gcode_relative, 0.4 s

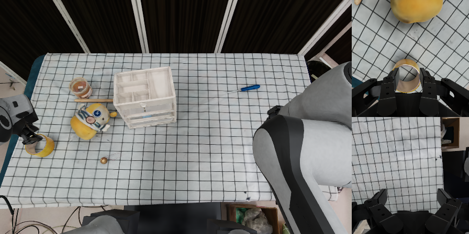R 331 -243 312, 0 0 -100, -100 1 0, 85. L 328 536 147, 0 1 -100, -78 -63 -1, 35. Camera 158 3 870, 37 3 -93, 10 -100 1

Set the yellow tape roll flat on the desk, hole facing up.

T2 G91 G1 X0.5 Y32.3 Z-19.2 A-0.2 B-0.1 C4.3 S35.3
